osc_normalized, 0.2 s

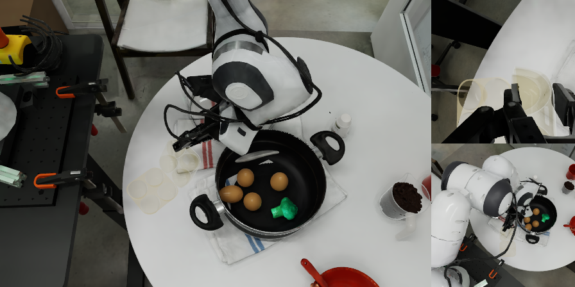R 377 1 88, -72 2 -70, 62 49 -61, 35. Camera 451 -351 765, 0 46 -89, 100 -6 -2

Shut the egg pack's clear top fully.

[-0.051, -0.019, 0.059, 0.146, -0.171, 0.063, 1.00]
